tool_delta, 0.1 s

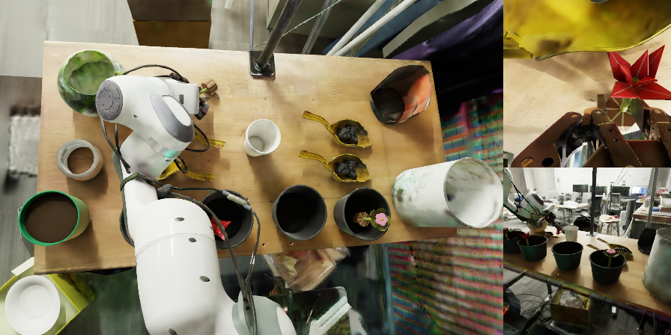R 29 812 334, 48 79 39, -65 2 76, 28. Camera 842, 20 97 16, 98 -21 0

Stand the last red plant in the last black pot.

R502509508497503501499
